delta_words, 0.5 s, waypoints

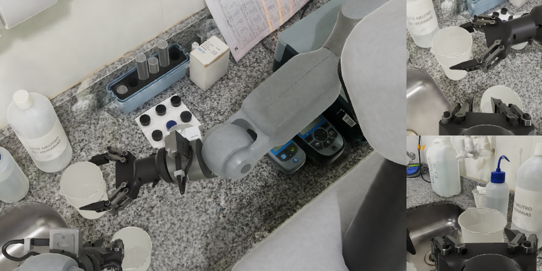R -236 914 392, -93 35 -10, -10 0 99, 88. L -172 914 282, 8 85 53, 100 -8 -3, 33. Camera 1016, 0 87 49, 100 0 0

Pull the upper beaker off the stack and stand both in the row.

R right 10 down 13 away 2 cw 2 tipright 2 open 1 L left 1 up 54 away 14 cw 2 tipleft 1 open 1
